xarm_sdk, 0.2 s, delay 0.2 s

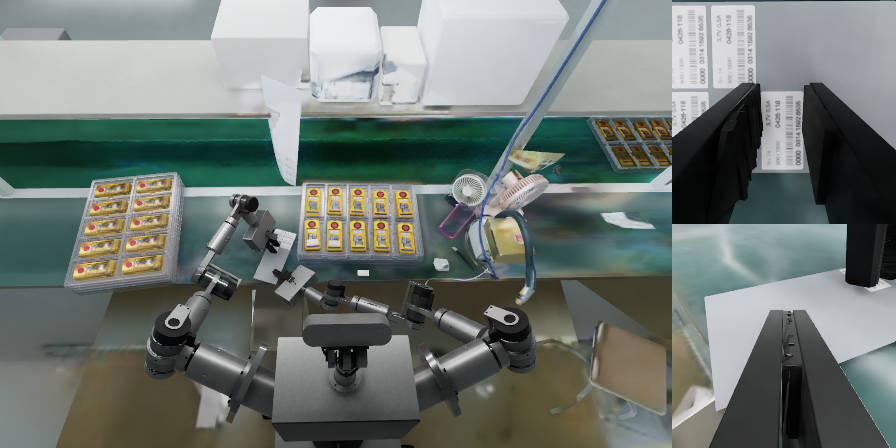R 405 235 20, 58 71 -40, 77 -64 0, 0. L 523 254 18, -11 -33 -94, -95 31 1, 22. Camera -180 31 1315, 53 -2 -85, -2 -100 1
right.set_servo_cartesian([405.3, 234.8, 19.9, -179.3, -66.4, 49.6])
right.set_gripper_position(0)
left.set_servo_cartesian([522.7, 254.2, 18.4, 179.6, -20.4, -107.7])
left.set_gripper_position(262)

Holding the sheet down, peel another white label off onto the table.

right.set_servo_cartesian([405.1, 234.7, 19.9, -179.3, -66.3, 49.6])
left.set_servo_cartesian([522.9, 254.1, 28.7, 179.5, -20.4, -107.7])
left.set_gripper_position(250)
